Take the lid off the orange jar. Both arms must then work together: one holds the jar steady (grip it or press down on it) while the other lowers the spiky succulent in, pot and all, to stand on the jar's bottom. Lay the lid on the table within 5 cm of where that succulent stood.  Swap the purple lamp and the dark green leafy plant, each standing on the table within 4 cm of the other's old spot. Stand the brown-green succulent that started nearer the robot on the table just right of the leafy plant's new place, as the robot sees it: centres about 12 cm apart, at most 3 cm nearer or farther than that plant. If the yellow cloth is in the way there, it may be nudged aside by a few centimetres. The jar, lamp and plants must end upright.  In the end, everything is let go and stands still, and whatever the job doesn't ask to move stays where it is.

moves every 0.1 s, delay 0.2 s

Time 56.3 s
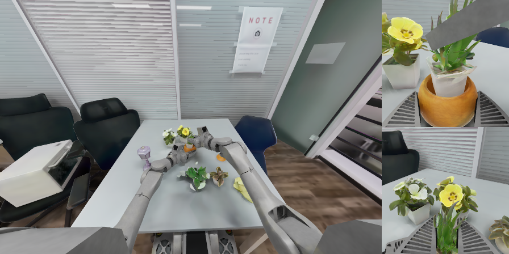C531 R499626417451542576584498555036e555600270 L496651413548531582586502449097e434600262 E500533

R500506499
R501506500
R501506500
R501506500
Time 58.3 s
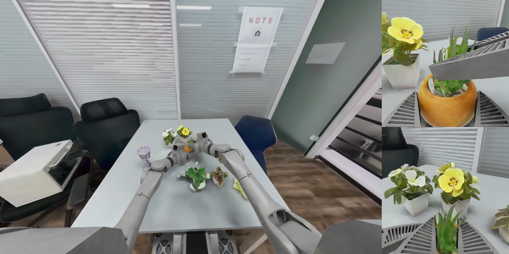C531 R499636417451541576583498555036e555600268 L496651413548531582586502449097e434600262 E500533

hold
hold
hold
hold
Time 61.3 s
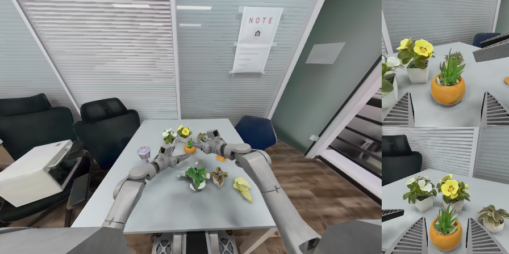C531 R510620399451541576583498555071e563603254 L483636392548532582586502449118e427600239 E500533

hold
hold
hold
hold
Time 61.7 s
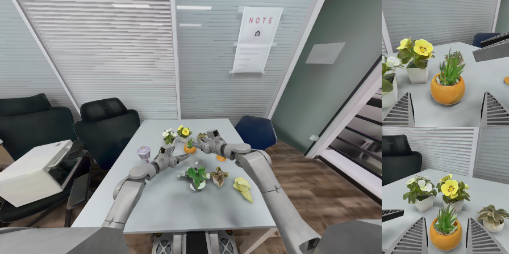C531 R510620399451541576583498555071e563603254 L483636392548532582586502449118e427600239 E500533

hold
hold
hold
hold
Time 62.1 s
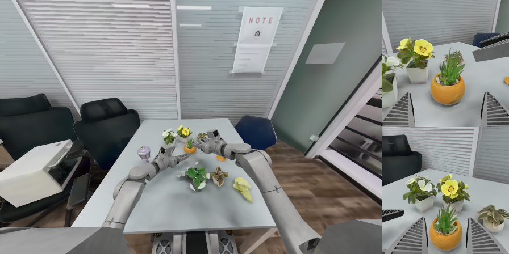C531 R510620399451541576583498555071e563603254 L483636392548532582586502449118e427600239 E500533

hold
hold
hold
hold
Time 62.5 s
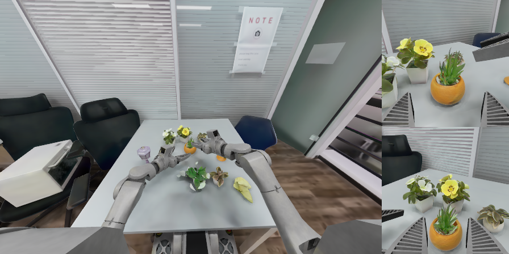C531 R510620399451541576583498555071e563603254 L483636392548532582586502449118e427600239 E500533

done
